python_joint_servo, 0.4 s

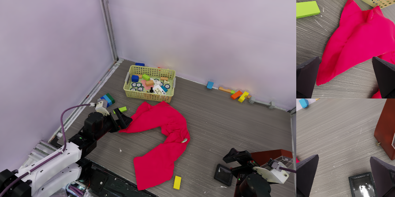R joints 17 39 22 0 28 29, 286 -279 166, 95 -19 -26, -27 -90 -33, 89. L joints -4 48 11 11 2 -42, 280 254 82, 90 -10 -43, 21 -76 62, 89. Camera -12 -10 803, 53 23 -82, 40 -92 0
right.servo_j([0.301, 0.686, 0.384, -0.008, 0.483, 0.497])
right.gripper.move(0.089)
left.servo_j([-0.066, 0.835, 0.191, 0.201, 0.037, -0.729])
left.gripper.move(0.089)

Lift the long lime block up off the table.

right.servo_j([0.073, 0.642, 0.448, -0.146, -0.020, 0.199])
left.servo_j([0.204, 0.987, 0.375, 0.140, 0.452, -0.311])
left.gripper.move(0.049)
